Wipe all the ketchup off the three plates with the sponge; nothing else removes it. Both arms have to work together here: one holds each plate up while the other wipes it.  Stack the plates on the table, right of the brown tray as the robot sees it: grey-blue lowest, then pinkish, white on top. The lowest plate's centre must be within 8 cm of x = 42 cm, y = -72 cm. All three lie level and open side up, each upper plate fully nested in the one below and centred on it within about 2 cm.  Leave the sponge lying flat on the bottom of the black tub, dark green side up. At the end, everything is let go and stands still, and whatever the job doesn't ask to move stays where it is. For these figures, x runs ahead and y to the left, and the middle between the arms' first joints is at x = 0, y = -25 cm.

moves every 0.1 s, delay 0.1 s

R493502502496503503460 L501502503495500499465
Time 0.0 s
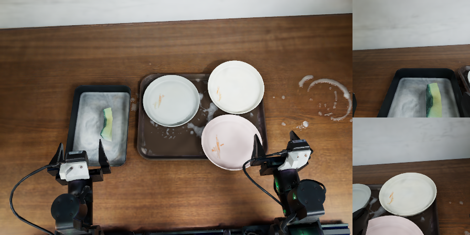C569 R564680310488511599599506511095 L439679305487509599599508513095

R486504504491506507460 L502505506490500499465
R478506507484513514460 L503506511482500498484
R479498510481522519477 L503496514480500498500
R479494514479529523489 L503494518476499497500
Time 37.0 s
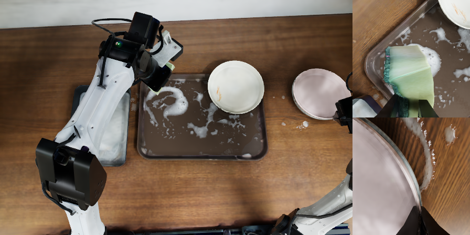C569 R625715335491596527530529409003 L490679351527592530575499434017

R500498503503499503498
R500498502503499502498
R500498502
R500499501
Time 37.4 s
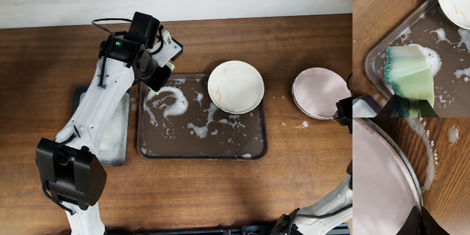C569 R625715335489595529530531410003 L490679351527592529575499434017

R500499501
hold
hold
hold
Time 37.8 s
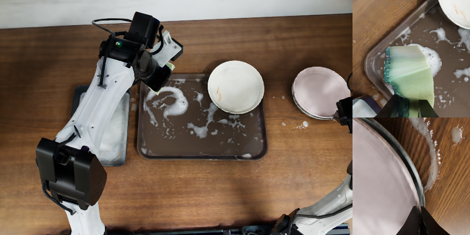C569 R625715336488595530530533410003 L490679351527592529575499434017

R501500500500500500530
R501500500500500500530
R501500500499500500518
hold
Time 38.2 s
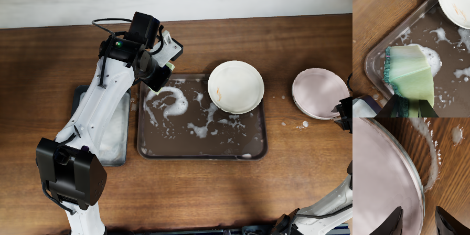C569 R625715336488594531530533411031 L490679351527592529575499434017

hold
hold
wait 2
R502491502
R501482504
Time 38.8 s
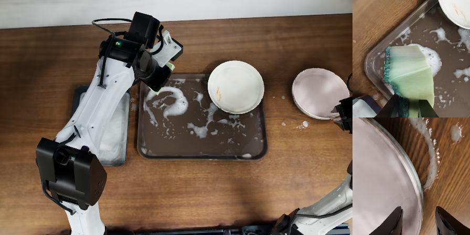C569 R625715335487595530530532410031 L490679351527592529575499434017

R502465501
R502452498502500498500
R479455503505492496500
R457460510509484494500
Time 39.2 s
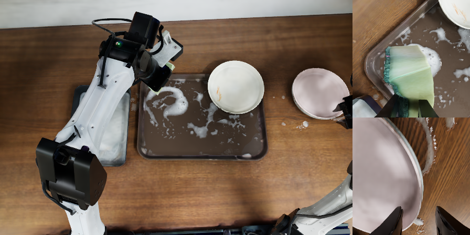C569 R624707334484595526530530409031 L490679351527592529575499434017

R433475514509477495500
R417494515507473497500
R414505514506473498500
R415506512506474499500
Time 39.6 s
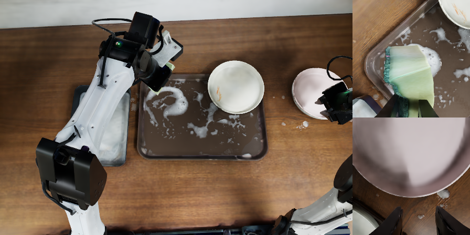C569 R604703339482594529551534421031 L490679351527592529575499434017

R420502511507476499500
R424500510507477500500
R440498507506482500500
R454497504505486500500
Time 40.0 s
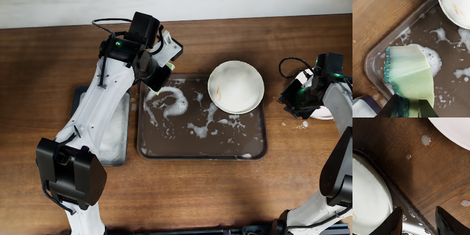C569 R579707343476593527571536439031 L490679351527592529575499434017

R475496500504492500500
R486496498502496501500
R493496496
R493495497
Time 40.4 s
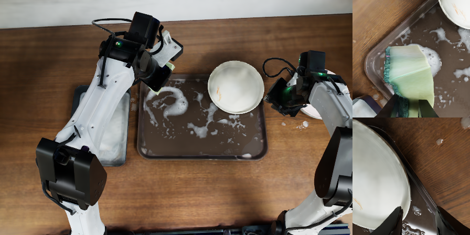C569 R572707345474593527575537446031 L490679351527592529575499434017

R493495497
R493495497
R493495497
R495495498
R497495500
R499497500
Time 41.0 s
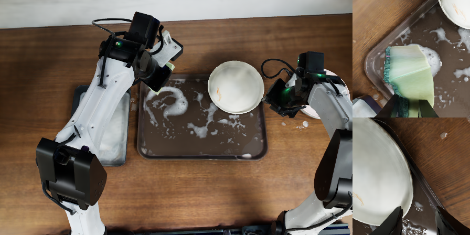C569 R571706344473592528576538447031 L490679351527592529575499434017

hold
hold
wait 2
R501509503501500500500
R502517506502500500500
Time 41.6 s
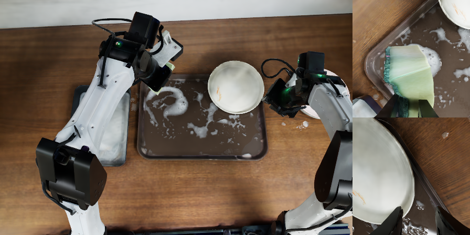C569 R571706344473592529576539447031 L490679351527592529575499434017

R499523505
R497528503
R494530502496500500500
R492531502495500501500
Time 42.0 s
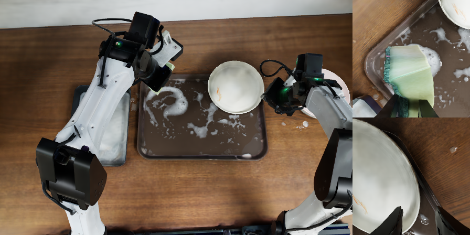C569 R570709348473590534576542451031 L490679351527592529575499434017

R492527502494501501500
R494524502494502501500
R497519501495503500500
R500514501496503500500
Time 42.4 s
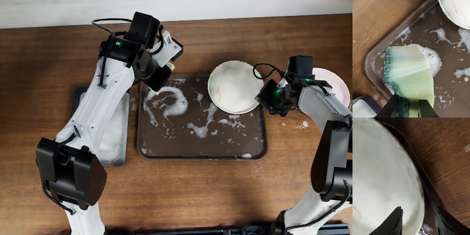C569 R567714349472590532577541452031 L490679351527592529575499434017

R502513500496503500500
R503513499496503500500
R503513499496503500500
R503513499496503500500
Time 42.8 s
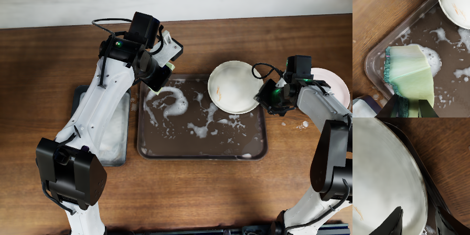C569 R567714349472590533577542452031 L490679351527592529575499434017

R503511499496503500500
R503506500498502499500
R503505500
R504505500
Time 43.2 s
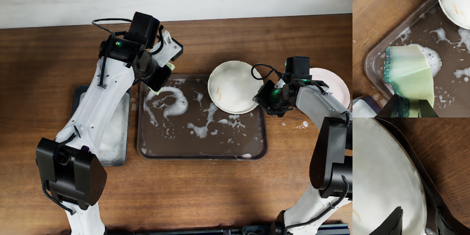C569 R566716349470590531576542450031 L490679351527592529575499434017

R505503501
R505502501
R505501501
R505501500
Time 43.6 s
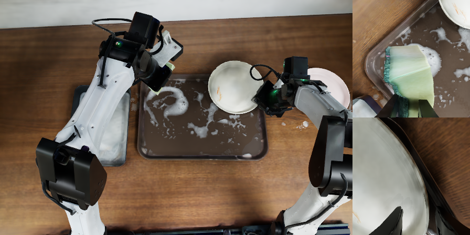C569 R565717349470591530576542450031 L490679351527592529575499434017

R504501500
R504501500
R503500500
R502500500
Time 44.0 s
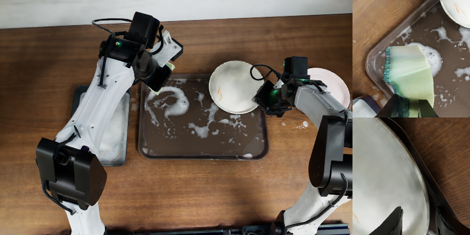C569 R566717349471591530576541449031 L490679351527592529575499434017

hold
hold
hold
R501500500500500500469
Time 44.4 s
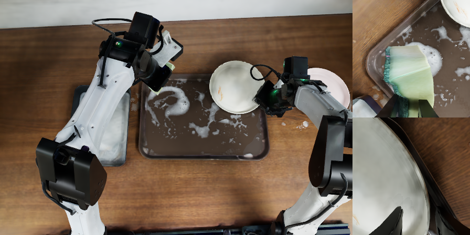C569 R566717349472591530576540449031 L490679351527592529575499434017

R501500500500500500469
R497497500500499502490
R496496501
R496496501
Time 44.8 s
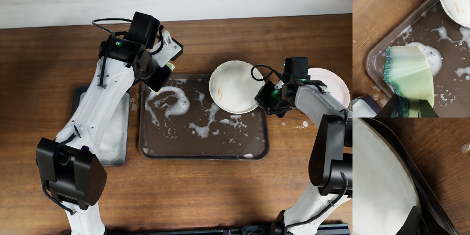C569 R567718349474592530576538448003 L490679351527592529575499434017

R496497500
R496497500
R496497500
R496498500
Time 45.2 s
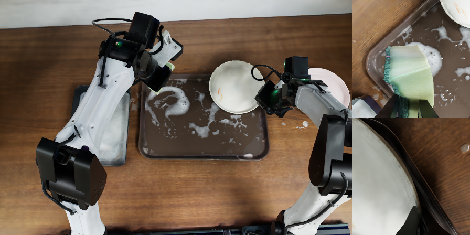C569 R567718349474592530576538448003 L490679351527592529575499434017

R497498501
R497486501
R497473501
R492456501503500500498
